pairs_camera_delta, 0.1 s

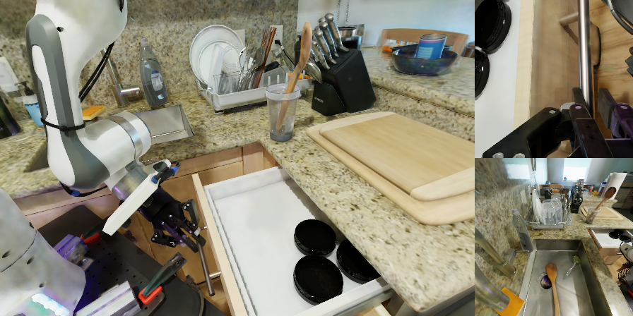R -92 198 542, 71 70 7, -71 70 13, 21. Camera 522, -7 -84 -55

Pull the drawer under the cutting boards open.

position x=-10 y=-16 z=+1 rotation rx=+0.5 ry=+0.8 rz=-0.5 grip=+10
